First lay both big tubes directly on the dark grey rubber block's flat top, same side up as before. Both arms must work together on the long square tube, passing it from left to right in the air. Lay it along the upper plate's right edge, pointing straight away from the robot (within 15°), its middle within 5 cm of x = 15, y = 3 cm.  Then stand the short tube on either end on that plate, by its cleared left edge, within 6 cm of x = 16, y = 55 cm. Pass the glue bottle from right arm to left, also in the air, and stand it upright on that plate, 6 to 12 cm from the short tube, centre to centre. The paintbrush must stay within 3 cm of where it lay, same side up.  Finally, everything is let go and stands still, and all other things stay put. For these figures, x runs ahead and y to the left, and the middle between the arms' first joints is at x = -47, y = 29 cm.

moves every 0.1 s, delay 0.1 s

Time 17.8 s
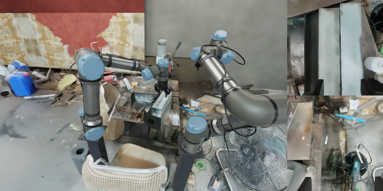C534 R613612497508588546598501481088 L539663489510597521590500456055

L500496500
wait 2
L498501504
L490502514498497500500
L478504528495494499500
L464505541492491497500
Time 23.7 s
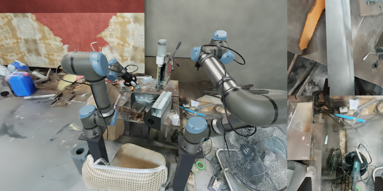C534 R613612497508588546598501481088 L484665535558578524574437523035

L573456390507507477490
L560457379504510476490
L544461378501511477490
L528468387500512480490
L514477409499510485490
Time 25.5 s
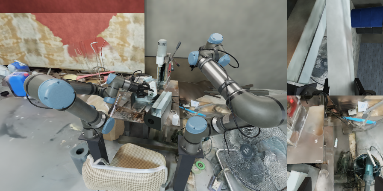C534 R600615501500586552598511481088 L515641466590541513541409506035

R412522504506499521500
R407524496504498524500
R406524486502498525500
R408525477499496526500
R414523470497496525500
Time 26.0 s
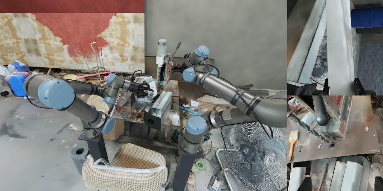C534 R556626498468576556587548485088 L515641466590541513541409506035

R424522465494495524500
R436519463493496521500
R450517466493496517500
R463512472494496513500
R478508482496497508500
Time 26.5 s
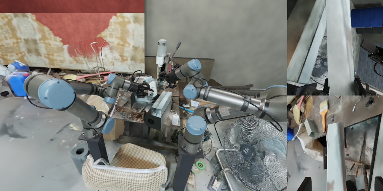C534 R530634484443568547570570485088 L515641466590541513541409506035

R490503491498499504500
R498501498
hold
hold
hold
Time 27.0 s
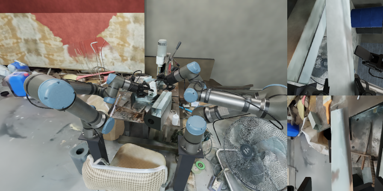C534 R526635481439566544567573484088 L515641466590541513541409506035

hold
R496503501
R488510506500499500500
R479519512499498501500
R476525515499497501500
R479525514
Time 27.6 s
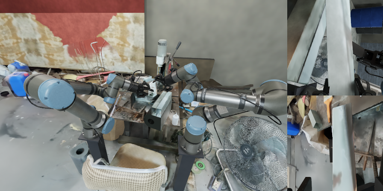C534 R521639483438565543566573484088 L515641466590541513541409506035

R486519509500498501500
R494510505
R499503501
hold
hold
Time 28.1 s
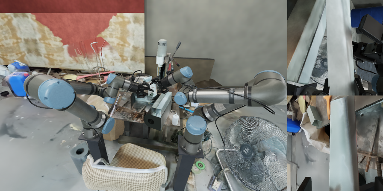C534 R516645486436565542566574486088 L515641466590541513541409506035

hold
R500500500500500500460
R500500500500500500460
R500500500500500500460
R500500500500500500460
R500500500500500500460
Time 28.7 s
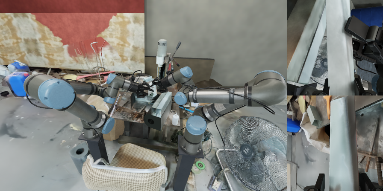C534 R516645486436565542566574486049 L515641466590541513541409506035

R500500500500500500460
R500500500500500500461
R500500500500500500461
R500500500500500500461
hold
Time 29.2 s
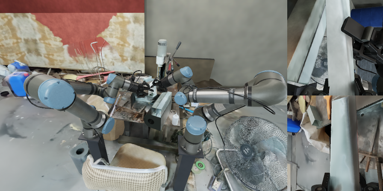C534 R516645486436565542566574486039 L515641466590541513541409506035

L500500500500500500540
L500499500500500500540
L500499500500500500540
L500500500500500500540
L500501500500500500531
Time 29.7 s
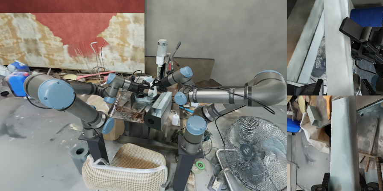C534 R516645486436565542566574486039 L515641466590541513541409506062

L500501500500500500519
L500501499500500500506
hold
hold
hold
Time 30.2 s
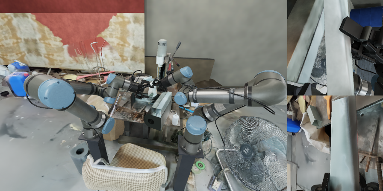C534 R516645486436565542566574486039 L515641466590541513540409506087

R503501502
R510503508501501497490
R522507516502501494490
R534510524502501492490
R546513529502501491490
R555514531501501490490
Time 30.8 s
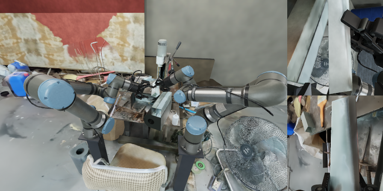C534 R525648492441568544571569486039 L515641466590541513541409506087

R562515530501501490490
R568514528501501491490
R571514524500501493490
R571513519500501494490
R568511514500501496490
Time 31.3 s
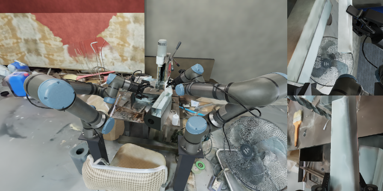C534 R554655505452575546579559486039 L515641466590541513541409506087

R562509509501500497490
R554506506501500498490
R541505503
R526503501
R511501500
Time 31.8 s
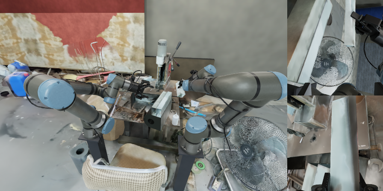C534 R579659509455576547582556486039 L515641466590541513541409506087

R503499500
hold
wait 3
R500500507500501499490
R503504526500501495490
R505511552501502491490
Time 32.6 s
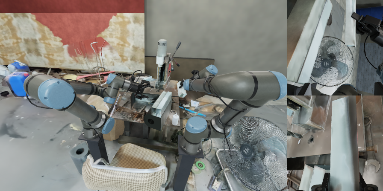C534 R580659511456577547582555486039 L515641466590541513541409506087

R506520575501502487490
R504529587501502485490
R501535590501502485490
R499539584501501486490
R497536568501501488490
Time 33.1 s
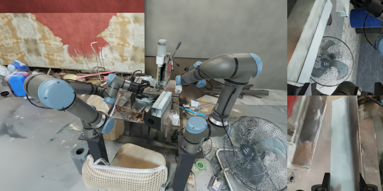C534 R581669545474583550591538484039 L515641466590541513541409506087

R497526545501501492490
R498513520501501496490
R499504505
hold
hold
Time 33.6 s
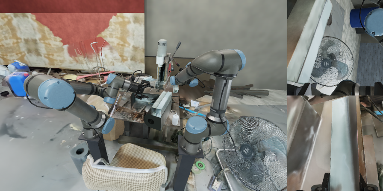C534 R580678560482584551594530484039 L515641466590541513541409506087

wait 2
R500504500
R500512500
R500516500
R501512499
R500504500
R500501500
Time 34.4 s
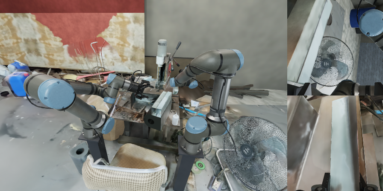C534 R580681560482584551594530484039 L515641466590541513541409506087

hold
hold
R500501500499500500525
R500501500499500500525
R500500500500500500525
R500500500500500500518
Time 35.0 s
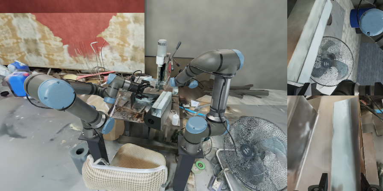C534 R580682560482584551594530484052 L515641466590541513541409506087

R501495496500500500506
R503490493
R503485492
R503486492
R503487491
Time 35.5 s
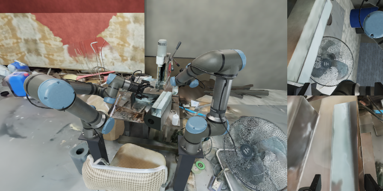C534 R581678557482584551594530483064 L515641466590541513541409506087

R503486491
R502491494
R501496497
hold
hold
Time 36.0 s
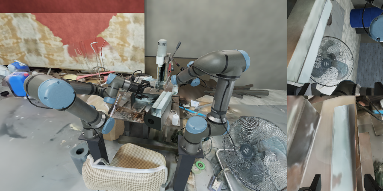C534 R582674555482584551594530483064 L515641466590541513541409506087

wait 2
L501500503
L502501512499499502500
L503501525499497504500
L503501539498495507500
L502502550498495509500
L501504561497494511500
L498507570496494513500
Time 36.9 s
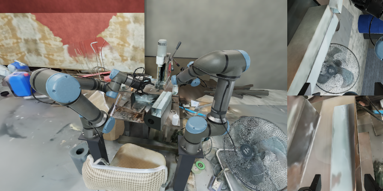C534 R582674555482584551594530484064 L516642480585549516548413511087

L495510577495493514500
L489512582494493516500
L483514584493494517500
L476516585491495518500
L469518584490496518500
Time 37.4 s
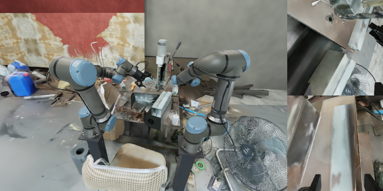C534 R582674555482584551594530484064 L511648515569570518566429525087

L462520581489496519500
L456521576488498519500
L451522571487499518500
L446521564485501516500
L442520557484501515500
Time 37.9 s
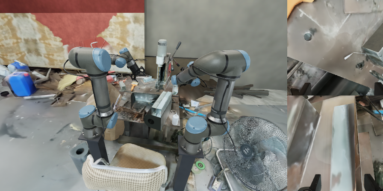C534 R582674555482584551594530484064 L492657549546589505581456538087

L440518549484503514500
L439516542484503512500
L440514535484504510500
L441512529484504508500
L445510523484505507500
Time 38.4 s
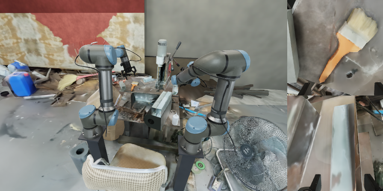C534 R582674555482584551594530484064 L463665569527593477589485542087

L449507518485504505500
L455505513487504504500
L461504510489503503500
L468503507491503502500
L476501505493502501500
